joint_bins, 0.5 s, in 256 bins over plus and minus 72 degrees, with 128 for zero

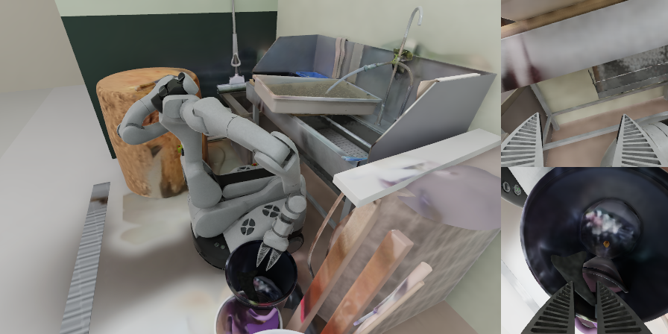R joints 19 -71 -157 -110 45 -54 37, 156 -453 352, -44 -9 -89, 77 -55 -33, 32. L joints 154 -18 -3 -168 28 19 -27, 370 253 649, 94 -1 -34, -12 -95 -28, 119. Camera -145 -1046 1314, 31 76 -56, 93 -38 0

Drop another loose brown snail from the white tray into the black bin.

133 130 129 126 130 125 133 73 128 128 128 128 128 128 128 253
